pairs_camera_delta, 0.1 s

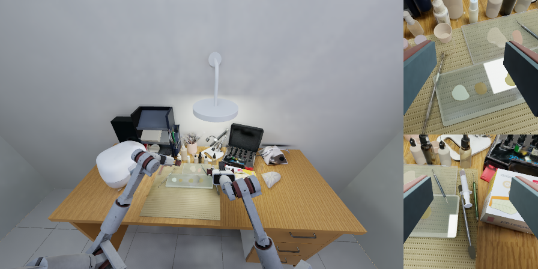R 90 178 710, 3 4 100, 100 0 -3, 64. L -152 154 779, 22 26 94, 94 18 -28, 56. Base. Camera 734, -1 -82 -57

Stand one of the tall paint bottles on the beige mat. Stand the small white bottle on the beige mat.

R: grip=-1 | L: position x=+0 y=+0 z=+0 grip=-1 | base forward=+10 left=-1 turn_left=+0.0
